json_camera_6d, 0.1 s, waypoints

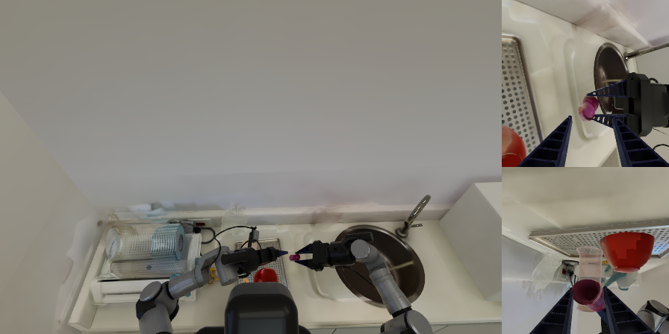R 199 389 1120, -75 30 60, -18 77 -61, 35. L 130 360 1083, 78 2 62, 55 -47 -69, 48. Camera 1191, -3 -69 -72
{"right": {"position": [0.199, 0.389, 1.120], "rotation": [0.643, 0.559, 0.524, -0.178, 0.775, -0.607], "gripper": 0.035}, "left": {"position": [0.130, 0.360, 1.083], "rotation": [-0.277, -0.882, 0.382, 0.555, -0.471, -0.686], "gripper": 0.048}}

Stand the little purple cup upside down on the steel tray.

{"right": {"position": [0.186, 0.379, 1.109], "rotation": [0.628, 0.541, 0.560, -0.142, 0.787, -0.601], "gripper": 0.029}, "left": {"position": [0.130, 0.360, 1.083], "rotation": [-0.263, -0.889, 0.376, 0.560, -0.458, -0.690], "gripper": 0.048}}
